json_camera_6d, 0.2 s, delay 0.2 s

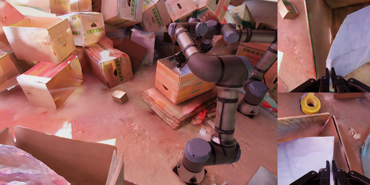R 533 -311 1388, 15 47 87, 94 -35 3, 8. L 289 -190 1203, -24 89 38, 86 1 52, 8. Camera 940, 0 -79 -62
{"right": {"position": [0.533, -0.311, 1.388], "rotation": [-0.317, -0.813, 0.488, 0.937, -0.348, 0.029], "gripper": 0.008}, "left": {"position": [0.289, -0.190, 1.203], "rotation": [-0.456, -0.452, 0.767, 0.856, 0.012, 0.516], "gripper": 0.008}}

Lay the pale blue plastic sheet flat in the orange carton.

{"right": {"position": [0.532, -0.282, 1.410], "rotation": [-0.319, -0.813, 0.488, 0.936, -0.350, 0.029], "gripper": 0.000}, "left": {"position": [0.289, -0.162, 1.224], "rotation": [-0.456, -0.455, 0.765, 0.856, 0.012, 0.517], "gripper": 0.000}}
